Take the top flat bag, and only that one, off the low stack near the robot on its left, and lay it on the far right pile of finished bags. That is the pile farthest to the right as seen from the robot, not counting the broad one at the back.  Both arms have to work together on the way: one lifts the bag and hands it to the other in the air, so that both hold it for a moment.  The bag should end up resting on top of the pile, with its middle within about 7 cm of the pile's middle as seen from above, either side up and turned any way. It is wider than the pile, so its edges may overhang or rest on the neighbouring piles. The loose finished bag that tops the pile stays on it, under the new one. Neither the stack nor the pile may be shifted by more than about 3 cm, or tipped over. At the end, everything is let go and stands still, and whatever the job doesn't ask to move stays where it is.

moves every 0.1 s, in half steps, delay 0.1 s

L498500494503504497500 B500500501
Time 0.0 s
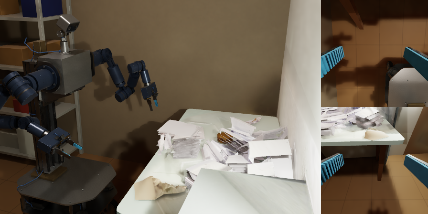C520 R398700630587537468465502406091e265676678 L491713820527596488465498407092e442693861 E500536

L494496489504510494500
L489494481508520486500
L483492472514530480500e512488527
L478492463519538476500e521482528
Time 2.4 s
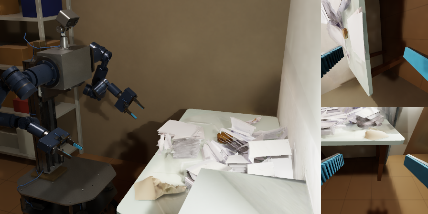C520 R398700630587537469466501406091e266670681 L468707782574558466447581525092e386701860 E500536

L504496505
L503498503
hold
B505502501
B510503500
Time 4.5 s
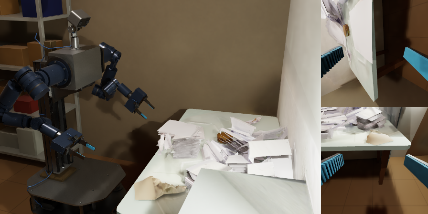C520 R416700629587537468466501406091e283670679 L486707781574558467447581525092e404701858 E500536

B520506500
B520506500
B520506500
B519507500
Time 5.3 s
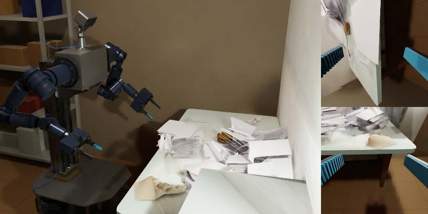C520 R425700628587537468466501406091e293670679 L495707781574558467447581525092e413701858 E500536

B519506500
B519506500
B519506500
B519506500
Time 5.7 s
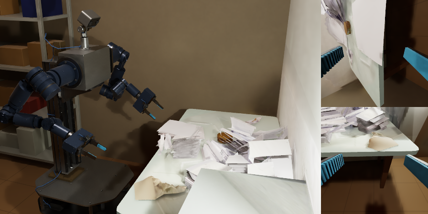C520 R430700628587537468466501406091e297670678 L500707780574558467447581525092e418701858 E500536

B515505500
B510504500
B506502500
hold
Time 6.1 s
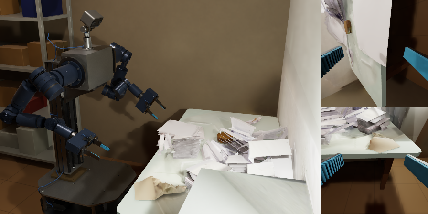C520 R433700627587537468466501406091e300670678 L503707780574558467447581525092e421701858 E500536

hold
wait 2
L499506498496500495495
L501512497494500489495
L503528497491500476475e441476559
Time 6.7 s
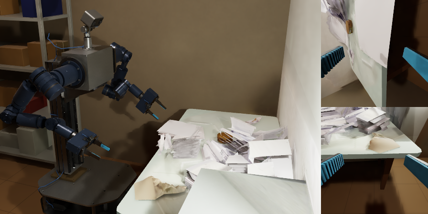C520 R433700627587537468466501406091e301670678 L504708780576554465450584522089e419700862 E500536

L504540494487500464476e429468567
L497548493487502464468
L499546492488502464474
L500532494494502472485
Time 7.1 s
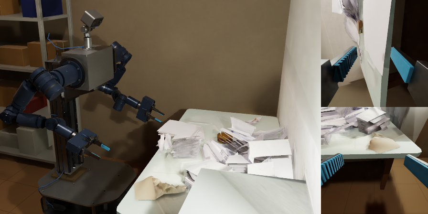C520 R434700627587537468466501406091e301670678 L505718778588528461473596509045e412696872 E500536

L500518496497502482491
L502506499496500491500
hold
hold
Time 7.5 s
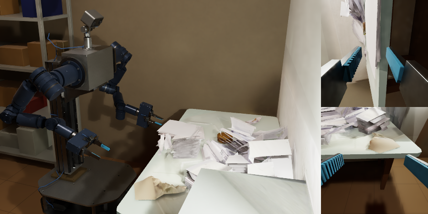C520 R434700627587537468466501406091e301670678 L504720778589521460481598508037e414696874 E500536

hold
hold
L503504497
L505506492
L513506489
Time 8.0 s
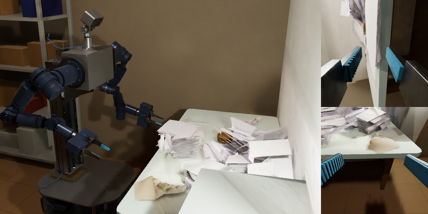C520 R434700627587537468466501406091e301670678 L505721777589521460481598508037e415696874 E500536

L519504489
L524500489
L525500488
L520498490
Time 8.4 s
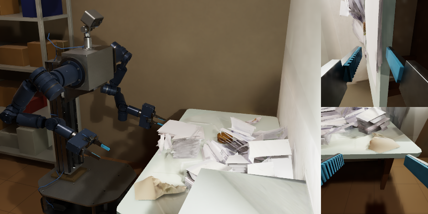C520 R434700627587537468466501406091e301670678 L510721775589520460481598508037e418697871 E500536

L512498493
L505500496500500500464
L502500499500500500464
L500498500500500500482
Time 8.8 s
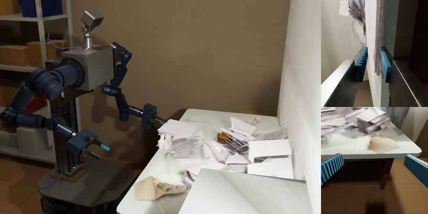C520 R434700627587537468466501406091e301670678 L511721774589520460482598508009e419698870 E500536

L500498500500500500493
L500500500500500500493
L500500500500500500493
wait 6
R509494501506500500500 L500494500499500498493
R520492501511500500500 L498488501499500496493
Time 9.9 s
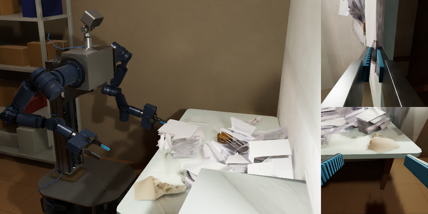C520 R434700627587538469465504406091e303672673 L511721774589520460482598508009e419698870 E500536

R546484502524498502495 L497474499496502491493
R567476502536498504495e561570355 L497460497494502485493
R585468504542498503493e602578335 L499444485491506482493
R593462503546496502494 L499434475488510479493
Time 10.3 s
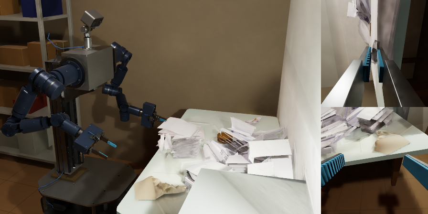C520 R447697628586546480465527410084e316683654 L511714772590510457491600503009e422698871 E500536

R590460513548496501493 L502424459487516477493
R582462520550498502494 L504416447487518477493
R570464538550498502492 L505420438488520481493
R560464552550496502494 L504428430489524483493
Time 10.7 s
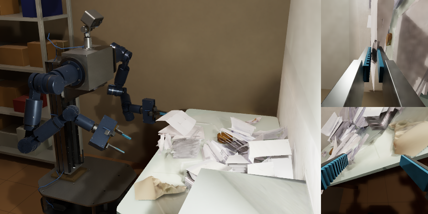C520 R464689633586552500465558426074e343692634 L512698762584492446506600494009e433699871 E500536

R553468561550496503492 L504444419491526486493
R550466565550498503493 L503456411493526488493
R547468568551498504492 L503462405495528491493
R547468568550498503494 L502464403495528493493e560496454
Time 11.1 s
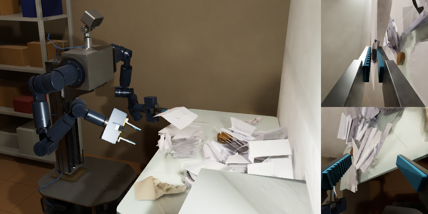C520 R475683647584550522464581453064e361695632 L512688744570481431512598486009e447698865 E500536

R547468568552498502492 L502466403495528493493e560492450
R547468568552496502493 L502466403495528491493
R541470559546498502492 L501468412495526491493
R537474552541498502494 L501472423495522493493
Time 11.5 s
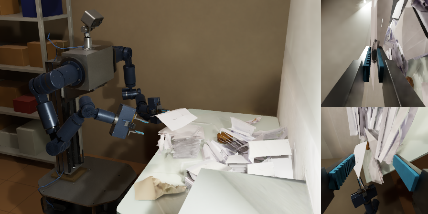C520 R485677660583540540463592485053e372696638 L512682724554476420512597479009e460696856 E500536

R525482538529498502500 L502480448498514494493e530488465
R515488522516500503500 L501486468499508496493e506496476
R508494510506500500500 L501494485
R503498503 L500496496
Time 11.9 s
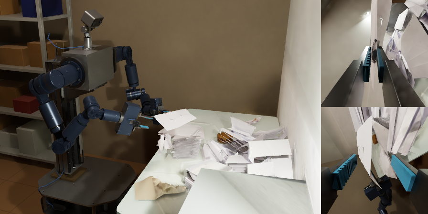C520 R488674666582534546462592499052e376696642 L512680716547473416513596477009e467694850 E500536

hold
hold
hold
R506502504
R512506510503500501500
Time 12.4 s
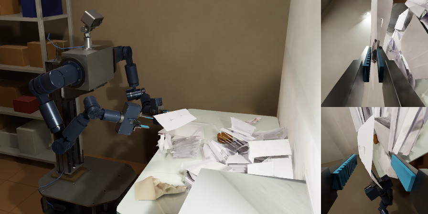C520 R489675666582534546462592499052e377696643 L512679716547473416513596477009e467694849 E500536

R529512519506502504492
R540518526508504504492
R542514527505502502493
R542510527503502503495
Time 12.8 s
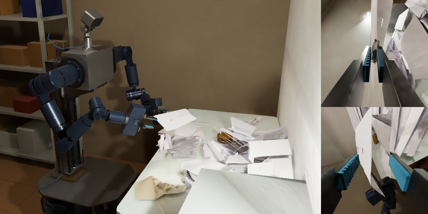C520 R496678671582534546460591503042e381696647 L512679716547473416513596476009e467694849 E500536

R539502524503500501495
R536498521
R525498514
R516498509
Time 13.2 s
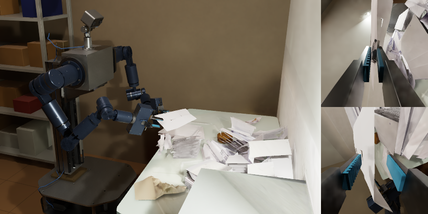C520 R503679675582534546459591505038e386695649 L512679716547473416513596476009e467694849 E500536

R508498503500500500462
R501498502500500500462
R500500500500500500480
R500500500500500500492
